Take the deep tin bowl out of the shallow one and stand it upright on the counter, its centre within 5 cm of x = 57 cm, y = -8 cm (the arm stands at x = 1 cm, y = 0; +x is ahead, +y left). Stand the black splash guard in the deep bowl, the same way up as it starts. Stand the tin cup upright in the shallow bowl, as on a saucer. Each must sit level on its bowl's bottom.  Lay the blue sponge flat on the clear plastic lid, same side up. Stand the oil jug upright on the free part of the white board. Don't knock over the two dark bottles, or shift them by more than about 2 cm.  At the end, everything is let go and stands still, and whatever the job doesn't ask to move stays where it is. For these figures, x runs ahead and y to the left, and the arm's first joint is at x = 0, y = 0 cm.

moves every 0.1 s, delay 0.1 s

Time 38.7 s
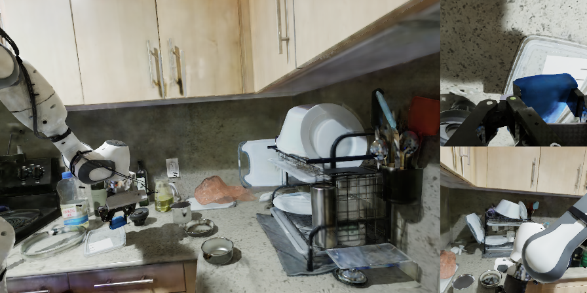C506 R388599470477595523425498434053e374466366

R462515513504488502490
R468513512504490501490
R476517510504491501490
R483518508503492501490
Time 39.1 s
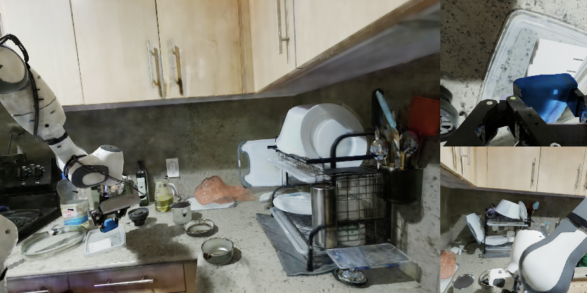C506 R378603473474594523432499427053e374467371

R487519506503493501490
R489517505503494501490
R490515505503495501490
R492510504503496501490
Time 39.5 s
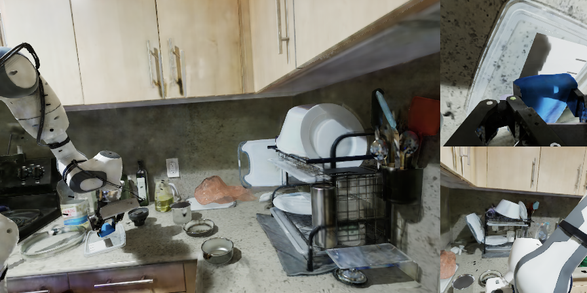C506 R375608474471593522436498424053e375468376

R495508503502498500490
R497507503
R498508502
R497509502
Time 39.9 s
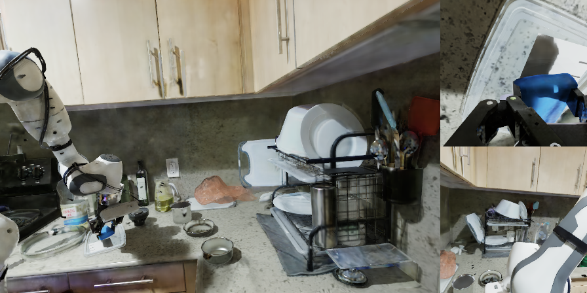C506 R374610474471593522436498423052e376469379

R497509501503498500490
R497506501503498500490
R498504501502498500490
R498501501
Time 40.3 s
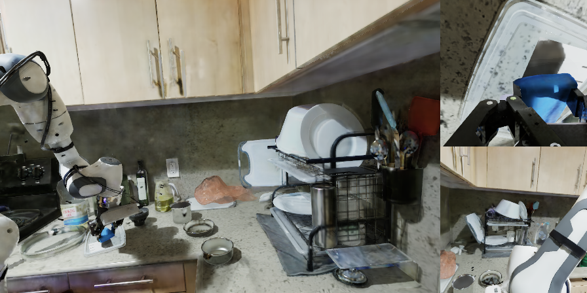C506 R374613474471593522436498423052e376470380

R498500501
hold
hold
hold
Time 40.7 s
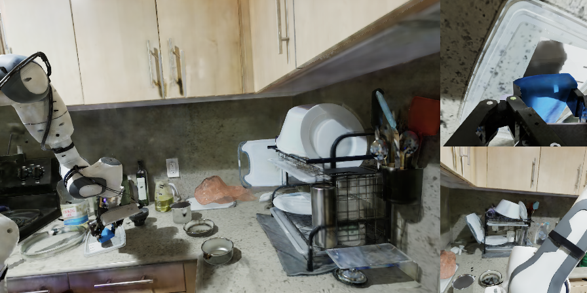C506 R374613474471593522437498423052e377470381

hold
hold
R502500498
R502500498
